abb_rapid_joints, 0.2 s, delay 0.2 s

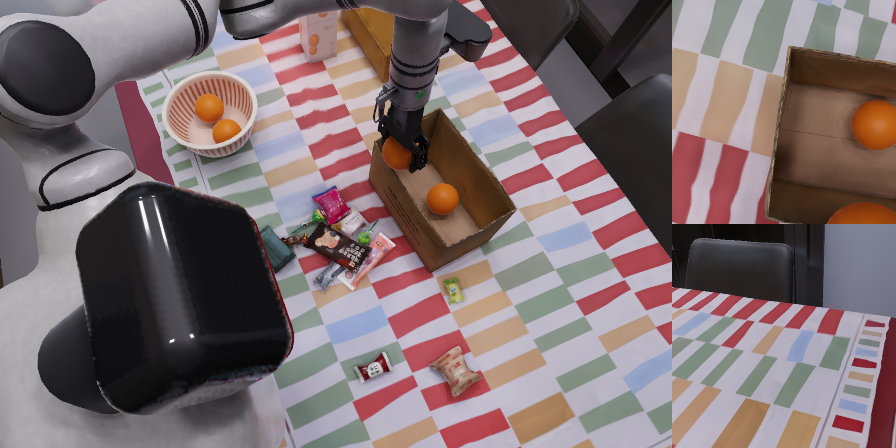R joints -3 111 -33 -76 -111 -89 99, 335 -401 150, 74 35 -57, 41 -91 -2, 62. L joints -53 -84 100 78 117 108 -231, 378 228 207, 5 -4 -100, 27 -96 5, 59. Camera 130 -93 829, 15 36 -92, 92 -38 0
T_ROB_R: MoveAbsJ [-2.8,111.3,-32.9,-75.8,-110.8,-89.3,98.7], vmax, fine, tool0;
T_ROB_R: g_MoveTo 62.0;
T_ROB_L: MoveAbsJ [-53.2,-84.1,99.7,77.9,117.4,107.6,-231.4], vmax, fine, tool0;
T_ROB_L: g_MoveTo 59.3;

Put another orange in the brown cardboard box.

T_ROB_L: MoveAbsJ [-63.8,-88.9,102.0,63.9,120.5,103.6,-231.0], vmax, fine, tool0;
T_ROB_L: g_MoveTo 18.7;
